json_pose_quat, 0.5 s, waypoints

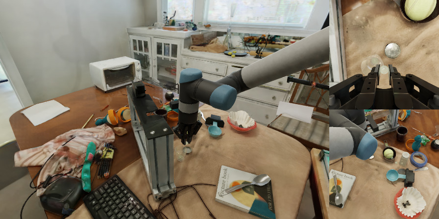R 640 140 97, 0 0 -100, -37 -93 0, 15. Camera 295 576 579, 63 -58 -51, -68 -73 -2
{"arm": {"position": [0.640, 0.140, 0.097], "rotation": [0.002, -0.982, 0.187, 0.003], "gripper": 0.015}}

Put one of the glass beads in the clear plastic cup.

{"arm": {"position": [0.645, 0.169, 0.105], "rotation": [-0.001, -0.983, 0.185, 0.001], "gripper": 0.000}}
